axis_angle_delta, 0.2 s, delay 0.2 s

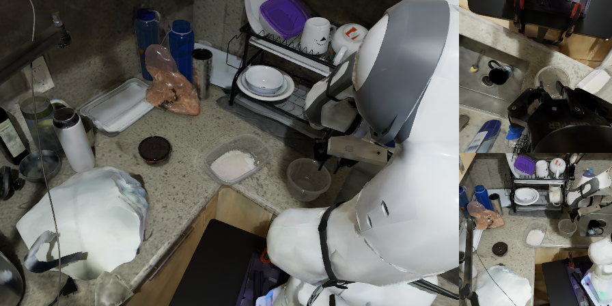R 381 5 163, -2 3 -100, -14 99 3, 39. Camera -264 151 855, 64 14 -76, 32 -94 9

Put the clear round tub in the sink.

position: 2.9 -2.7 -2.6; rotation: 0.97 -0.02 0.23 4.2; gripper: 4.0
